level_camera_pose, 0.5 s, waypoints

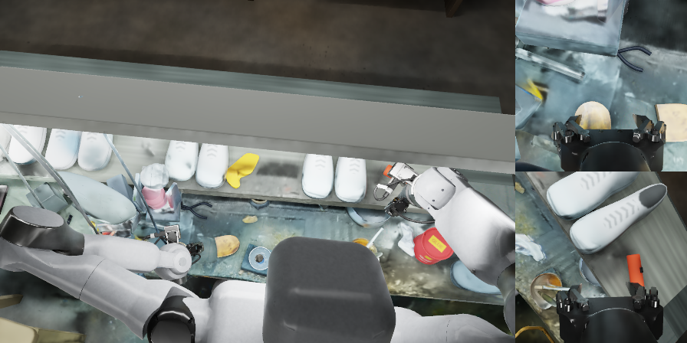R 398 1027 366, 4 96 28, 59 -25 77, 76. L -222 1309 283, -6 94 34, 98 -1 18, 88. Camera 1360, 2 92 39, 100 -2 0
R600757341504596528559475577076 L444827321494594534598499518088

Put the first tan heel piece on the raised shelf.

L438835317493594534598500519088
